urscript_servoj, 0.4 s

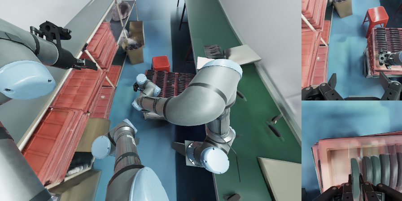R joints -34 -127 -102 -38 82 -29, 494 126 210, 15 -2 -99, 98 -9 15, 17. L joints -45 -54 -109 -85 71 42, 376 372 679, 47 1 -88, 0 -100 -2, 88. Camera 76 4 1009, 39 8 -92, 9 -99 -5
servoj([-0.5939, -2.2125, -1.7722, -0.6557, 1.4381, -0.5079]) # right
rq_move(207) # right
servoj([-0.7788, -0.9458, -1.9092, -1.4873, 1.2416, 0.7263]) # left
rq_move(0) # left

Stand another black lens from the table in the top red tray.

servoj([-0.5983, -2.2207, -1.7725, -0.6466, 1.4385, -0.5124]) # right
rq_move(163) # right
